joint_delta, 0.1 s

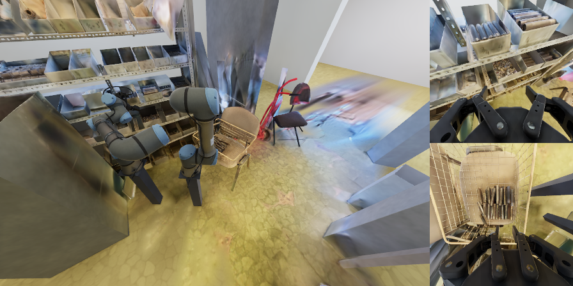R joints -91 -88 -124 -57 91 126, 421 -366 308, 2 3 -100, -79 61 0, 33. L joints -40 -37 -145 -48 63 28, 374 292 475, 71 15 -69, 21 -98 0, 88. Camera -583 -447 1065, 71 3 -70, 4 -100 0

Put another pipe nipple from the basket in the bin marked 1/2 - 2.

R482416536548541449499
